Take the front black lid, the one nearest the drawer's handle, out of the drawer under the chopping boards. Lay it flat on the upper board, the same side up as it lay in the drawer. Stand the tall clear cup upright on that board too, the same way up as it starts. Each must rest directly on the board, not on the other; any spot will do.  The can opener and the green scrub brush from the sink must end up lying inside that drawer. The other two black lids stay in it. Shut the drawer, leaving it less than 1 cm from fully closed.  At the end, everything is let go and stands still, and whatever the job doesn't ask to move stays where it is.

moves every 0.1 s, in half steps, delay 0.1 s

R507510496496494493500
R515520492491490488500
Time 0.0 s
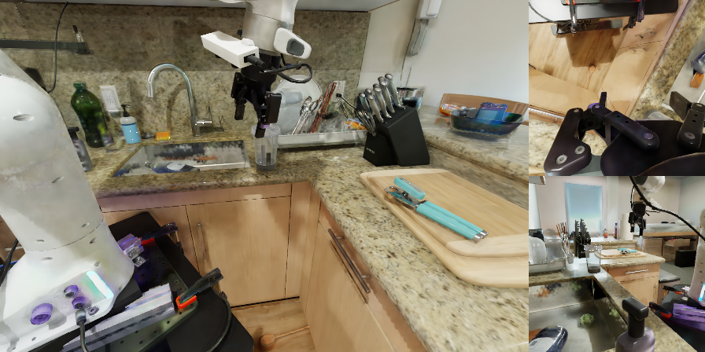C528 R489535379478596515443475578089e404434312

R537550483478474468489
R554574477466460453489
R569598471456448438482
R575610470451442432491
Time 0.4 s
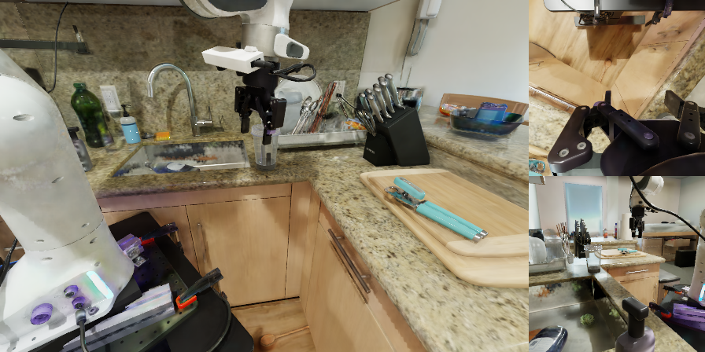C528 R496544376497600499428499570077e405434316

R573608468453444433485
R569600469456448438493
R559586471463456447489
R554574477468462454495
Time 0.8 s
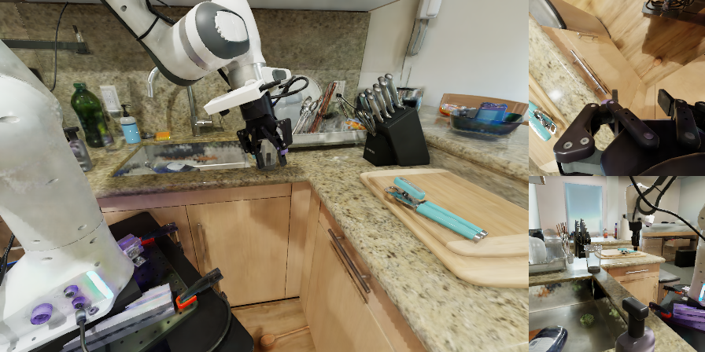C528 R507559371534591478419540542061e409433324

R549566482474466459490
R548562486476468460495
R551564488476468460490
R553568491476466460495
